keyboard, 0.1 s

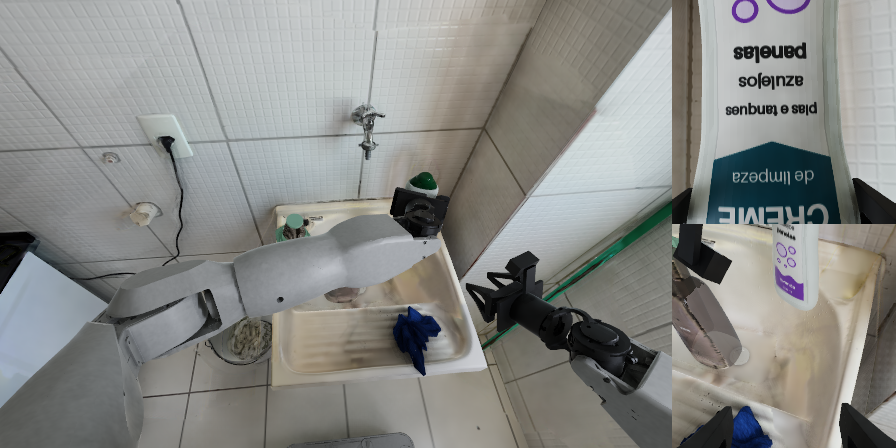R 301 563 267, -37 53 76, 91 2 42, 53. L 205 551 485, 24 49 84, -96 0 28, 73. Base. Head -5 55. Camera 783, 1 81 59, 100 -1 0

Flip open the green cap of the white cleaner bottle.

R> a7 r9 s3 i1 q1 j1 z2 L> a8 f2 s11 e2 x41
